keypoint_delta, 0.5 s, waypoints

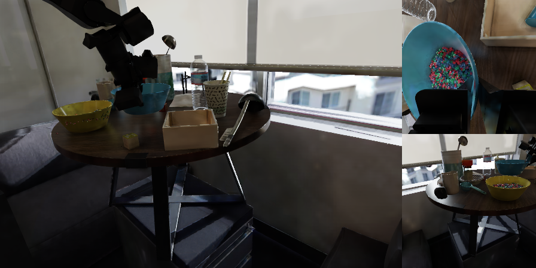R -177 155 640, 16 88 45, 14 44 -89, 2. Camera 253, -2 38 93, 100 5 0

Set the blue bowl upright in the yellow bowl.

R491484503500502497499498505
